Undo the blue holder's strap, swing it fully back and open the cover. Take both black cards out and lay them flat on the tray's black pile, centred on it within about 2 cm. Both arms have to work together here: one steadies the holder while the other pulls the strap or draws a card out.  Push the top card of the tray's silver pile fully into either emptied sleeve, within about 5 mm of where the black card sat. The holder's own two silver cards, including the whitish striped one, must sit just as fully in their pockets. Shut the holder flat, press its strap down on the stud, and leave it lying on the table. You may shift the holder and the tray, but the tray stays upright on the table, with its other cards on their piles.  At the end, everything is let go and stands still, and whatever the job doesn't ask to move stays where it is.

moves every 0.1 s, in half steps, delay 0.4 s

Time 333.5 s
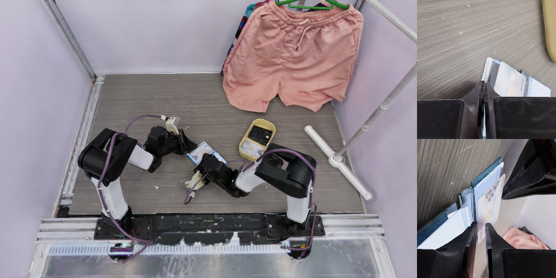C561 R491735362444554562463416539010 L483734378569540560569441459000

R511506495 L493526486491500506500
R511506495 L493526486491500506500
R511506495 L493526486491500506500
R509506497500502500507 L493526486491500506500
R508506498 L493526486491500506500
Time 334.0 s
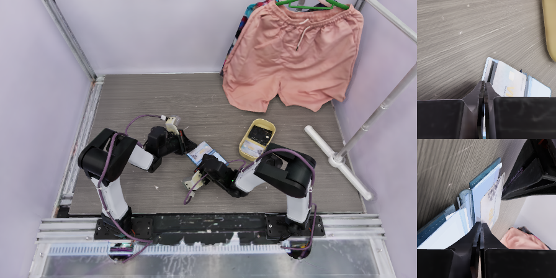C561 R491735363443553563464415539003 L483734378570540560569441459000

R507506500 L493526486491500506500
R506504499 L493526486491500506500
R503504499 L493526486491500506500
R503504499 L493526486493500507500
R503504499 L493526486493500507500
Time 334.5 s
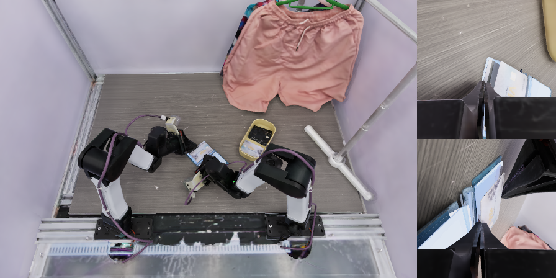C561 R492735362443552563465415539003 L483734378570540560569441459000

R503504499 L493526486491500506500
R503504499 L493526486491500506500
R503504499 L493526486491500506500
R503504499 L493526486491500506500
R501504498 L493526486491500506500
R503504499 L493526486491500506500
R507504493 L493526486491500506500
R511502488 L493526486491500506500
R517502482 L493526486491500506500
R520500477 L493526486491500506500
R521498476 L493526486493500507500
R518494476 L493526486491500506500
R511494483 L493526486491500506500
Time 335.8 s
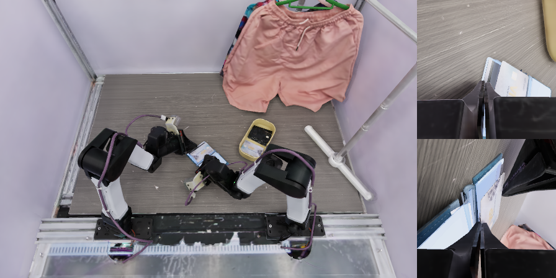C561 R493735362443552564465415539003 L483734378570540560569441459000

R510492485 L493526486491500506500
R510492485 L493526486491500506500
R511492483 L493526486491500506500
R511490483 L493526486491500506500
R511490483 L493526486491500506500
